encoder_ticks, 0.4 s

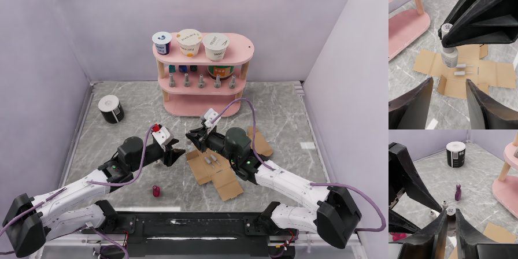R joints 46 65 40 23 -10 0, 251 1 268, 55 83 -3, 83 -55 0, 13. L joints -47 56 32 14 9 1, 228 37 221, 57 -81 -16, -82 -58 1, 47. Camera -187 -25 966, 54 1 -84, 1 -100 0
2569,2793,2504,2310,1937,2047,13,1517,2690,2417,2211,2149,2063,47

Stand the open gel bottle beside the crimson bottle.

2569,2793,2504,2310,1937,2047,0,1516,2708,2425,2220,2149,2064,47
